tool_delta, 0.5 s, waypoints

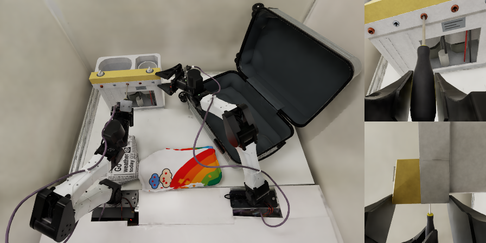R -123 698 674, -82 4 57, 2 100 -4, 70. L -271 714 514, -6 2 100, 97 23 5, 27. Camera 949, -2 85 53, 100 2 0

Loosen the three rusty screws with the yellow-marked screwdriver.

R504499499501500499459 L501501500499500440473
